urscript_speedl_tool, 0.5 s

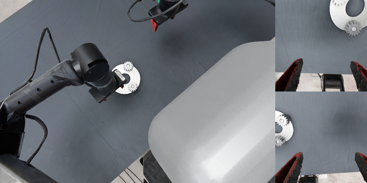R 88 543 324, 1 100 1, 82 -1 57, 65. L -81 602 101, 9 99 -11, 76 0 65, 65. Camera 779, 0 98 17, 100 0 0

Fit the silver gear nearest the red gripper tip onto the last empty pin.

halt
